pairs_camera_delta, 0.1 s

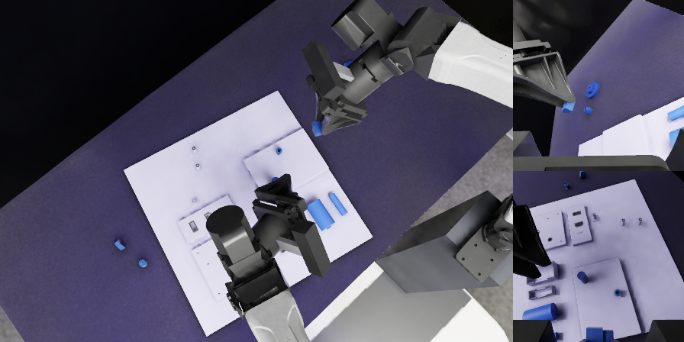R 125 -84 782, -62 51 60, -30 -86 42, 22. L 57 30 768, 61 -60 51, 35 79 51, 40. Camera 880, 0 -30 -95

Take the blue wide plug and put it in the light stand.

R: position x=+0 y=+0 z=+0 rotation rx=+0.0 ry=+0.0 rz=+0.0 grip=-22 | L: position x=+3 y=-35 z=-7 rotation rx=+21.7 ry=-11.0 rz=+10.2 grip=-1
